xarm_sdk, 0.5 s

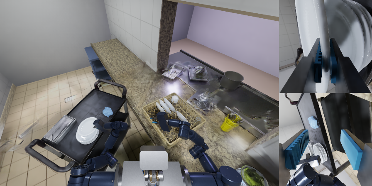R 467 -44 262, 45 72 -54, -44 -34 -83, 41. L 441 497 176, 22 80 -56, -16 -54 -83, 7. Camera -94 40 1181, 70 3 -71, 1 -100 -3
right.set_servo_cartesian([467.2, -43.9, 262.3, -122.9, 9.3, -37.9])
right.set_gripper_position(379)
left.set_servo_cartesian([441.0, 496.5, 175.9, -124.0, 0.4, -15.8])
left.set_gripper_position(66)

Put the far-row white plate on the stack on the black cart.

right.set_servo_cartesian([467.2, -43.8, 262.6, -122.8, 9.3, -37.8])
right.set_gripper_position(370)
left.set_servo_cartesian([420.1, 523.3, 178.4, -120.9, 0.7, -7.6])
left.set_gripper_position(0)
